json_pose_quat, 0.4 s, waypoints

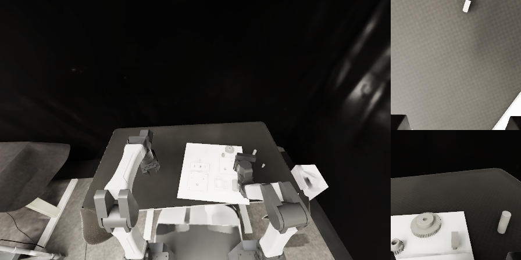R 447 -242 58, 94 -21 -27, -22 -98 0, 35. L 340 242 145, 18 9 -98, 43 -90 0, 32. Camera -58 20 865, 70 0 -72, -2 -100 -2
{"right": {"position": [0.447, -0.242, 0.058], "rotation": [0.067, 0.791, -0.086, 0.602], "gripper": 0.035}, "left": {"position": [0.340, 0.242, 0.145], "rotation": [0.022, -0.971, -0.217, -0.098], "gripper": 0.032}}

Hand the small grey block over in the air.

{"right": {"position": [0.496, -0.250, 0.045], "rotation": [0.062, 0.792, -0.078, 0.602]}}
